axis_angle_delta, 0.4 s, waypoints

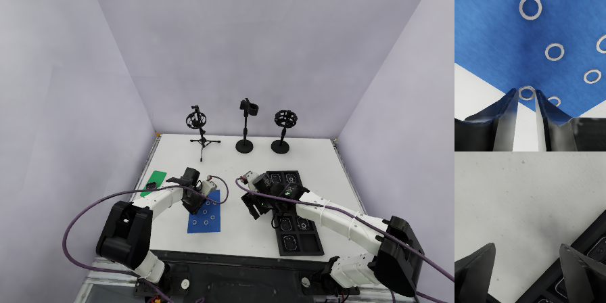R 249 -60 119, 42 34 -84, 64 -77 0, 63. L 276 211 29, 17 -20 -96, -72 -70 2, 16. Camera -77 43 832, 66 2 -75, 0 -100 -3

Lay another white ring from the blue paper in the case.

right gripper: 6.4
left position: 5.8 13.7 5.1; rotation: -0.12 0.07 -0.99 24.3; gripper: 1.1
